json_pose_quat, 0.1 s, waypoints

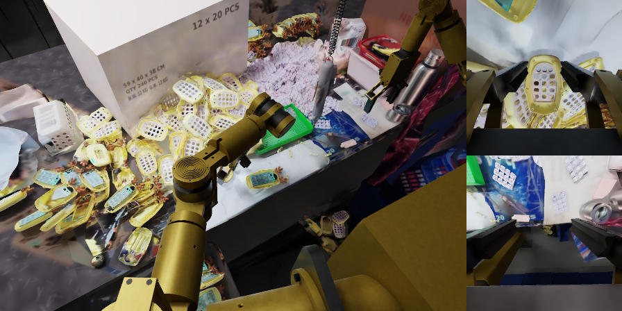R 422 -452 136, -2 2 -100, -1 -100 -2, 91. L 482 119 17, 15 19 -97, -49 87 9, 58. Camera -33 356 927, 52 -26 -81, -46 -89 0
{"right": {"position": [0.422, -0.452, 0.136], "rotation": [0.010, -1.000, 0.004, 0.009], "gripper": 0.091}, "left": {"position": [0.482, 0.119, 0.017], "rotation": [0.099, -0.247, 0.961, 0.074], "gripper": 0.058}}

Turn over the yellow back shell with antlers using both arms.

{"right": {"position": [0.420, -0.418, 0.136], "rotation": [0.010, -0.997, 0.072, 0.008], "gripper": 0.085}, "left": {"position": [0.479, 0.111, 0.034], "rotation": [0.103, -0.250, 0.960, 0.072], "gripper": 0.051}}
